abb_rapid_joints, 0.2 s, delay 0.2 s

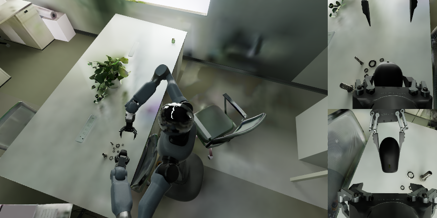R joints -139 -41 96 112 50 -20 -35, 392 7 197, 2 60 -80, 96 20 17, 101. L joints 112 18 -58 -128 -48 19 16, 383 136 162, 34 -52 -78, -94 -17 -29, 66. Camera -28 362 1448, 15 -49 -86, -96 -29 0
T_ROB_R: MoveAbsJ [-138.7,-41.1,96.1,112.3,50.3,-20.0,-35.2], vmax, fine, tool0;
T_ROB_R: g_MoveTo 101.1;
T_ROB_L: MoveAbsJ [112.5,17.9,-58.2,-127.5,-48.0,18.8,16.3], vmax, fine, tool0;
T_ROB_L: g_MoveTo 66.1;

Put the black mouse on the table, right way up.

T_ROB_R: MoveAbsJ [-137.0,-30.4,94.6,118.6,44.4,-16.7,-32.6], vmax, fine, tool0;
T_ROB_R: g_MoveTo 103.2;
T_ROB_L: MoveAbsJ [108.2,-3.3,-52.6,-126.6,-37.4,18.4,20.9], vmax, fine, tool0;
T_ROB_L: g_MoveTo 25.0;
